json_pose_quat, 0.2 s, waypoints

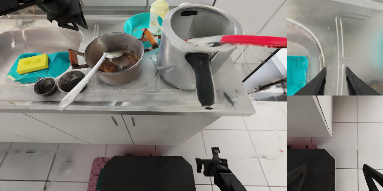R 265 -306 -421, 50 0 -86, 0 -100 0, 99. L 676 261 67, 38 -15 -91, 4 -98 17, 35. Base. Camera 219 24 345, 50 1 -86, 1 -100 -1
{"right": {"position": [0.265, -0.306, -0.421], "rotation": [0.001, -0.965, 0.001, -0.261], "gripper": 0.099}, "left": {"position": [0.676, 0.261, 0.067], "rotation": [0.082, 0.977, 0.037, 0.193], "gripper": 0.035}, "base": [0.000, 0.000, 0.000]}

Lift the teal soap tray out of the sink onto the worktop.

{"right": {"rotation": [0.000, -0.965, 0.001, -0.261], "gripper": 0.098}, "left": {"position": [0.666, 0.288, 0.058], "rotation": [0.062, 0.979, 0.039, 0.189], "gripper": 0.036}}
